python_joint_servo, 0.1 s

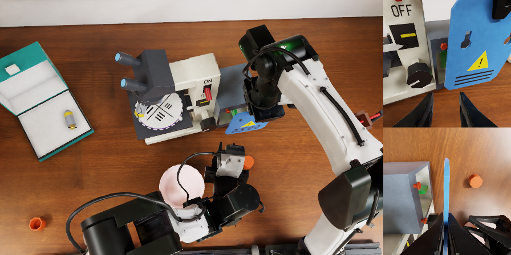R joints 20 107 102 -84 1 101, 335 -132 189, 3 0 -100, -99 -17 -3, 4. L joints -69 108 39 44 -59 -22, 270 -65 114, 96 -14 -25, -14 -99 0, 30. Camera 24 44 888, 37 -3 -93, -4 -100 1
right.servo_j([0.349, 1.876, 1.774, -1.461, 0.019, 1.756])
right.gripper.move(0.004)
left.servo_j([-1.201, 1.889, 0.680, 0.762, -1.031, -0.379])
left.gripper.move(0.030)

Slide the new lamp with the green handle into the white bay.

right.servo_j([0.377, 1.966, 1.879, -1.509, 0.026, 1.766])
right.gripper.move(0.000)
left.servo_j([-1.234, 1.835, 0.635, 0.768, -1.020, -0.336])
